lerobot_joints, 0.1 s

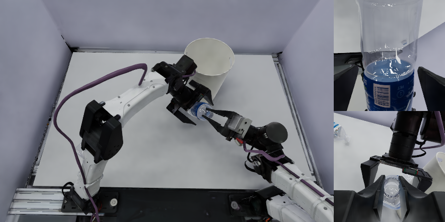R joints 18 57 19 45 -45 -24, 262 -102 238, 44 89 9, 76 -43 49, 23. L joints -41 125 115 -59 27 -87, 311 -98 152, -6 -54 -84, 68 -64 36, 93. Camera -27 29 799, 47 0 -88, 2 -100 1
{"right_j1.pos": 18.5, "right_j2.pos": 57.5, "right_j3.pos": 19.3, "right_j4.pos": 44.6, "right_j5.pos": -44.7, "right_j6.pos": -24.1, "right_grip.pos": 24, "left_j1.pos": -40.6, "left_j2.pos": 125.4, "left_j3.pos": 114.9, "left_j4.pos": -59.3, "left_j5.pos": 27.0, "left_j6.pos": -87.2, "left_grip.pos": 100}

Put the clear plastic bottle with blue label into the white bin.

{"right_j1.pos": 18.5, "right_j2.pos": 57.2, "right_j3.pos": 19.0, "right_j4.pos": 45.6, "right_j5.pos": -45.6, "right_j6.pos": -23.6, "right_grip.pos": 0, "left_j1.pos": -40.0, "left_j2.pos": 124.7, "left_j3.pos": 115.6, "left_j4.pos": -61.0, "left_j5.pos": 27.3, "left_j6.pos": -86.2, "left_grip.pos": 100}
